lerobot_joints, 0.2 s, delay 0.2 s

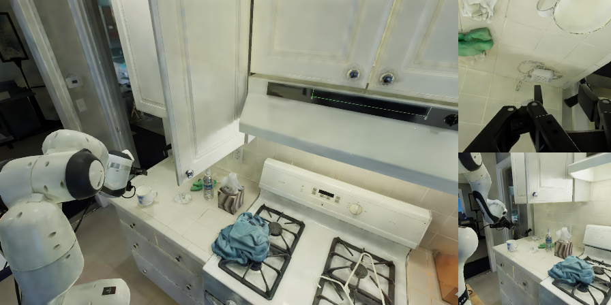R joints 42 12 -7 -122 -75 160 88, 564 383 240, 70 7 -71, -21 97 -12, 40. Camera -42 -447 956, 75 39 -54, 46 -89 0
{"j1.pos": 42.2, "j2.pos": 11.6, "j3.pos": -7.2, "j4.pos": -121.8, "j5.pos": -74.7, "j6.pos": 159.5, "j7.pos": 87.5, "grip.pos": 48}

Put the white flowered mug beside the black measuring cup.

{"j1.pos": 46.2, "j2.pos": 19.2, "j3.pos": -6.4, "j4.pos": -116.4, "j5.pos": -80.5, "j6.pos": 154.6, "j7.pos": 100.2, "grip.pos": 48}
